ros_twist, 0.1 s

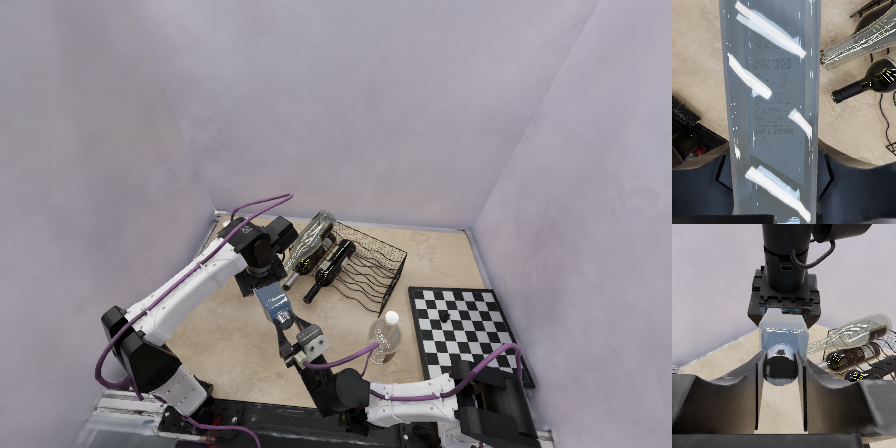R 157 91 294, 74 62 28, 64 -77 2, 33. L 269 180 243, 34 29 -89, 61 -79 -3, 60. Camera -94 -27 873, 70 3 -72, 8 -100 3

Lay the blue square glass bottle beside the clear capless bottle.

right_twist: {linear: {x: 0.000, y: 0.000, z: 0.000}, angular: {x: 0.00, y: 0.00, z: 0.00}}
right_gripper: {position: 0.000}
left_twist: {linear: {x: -0.001, y: -0.006, z: 0.000}, angular: {x: 0.00, y: 0.00, z: 0.00}}
left_gripper: {position: 0.020}
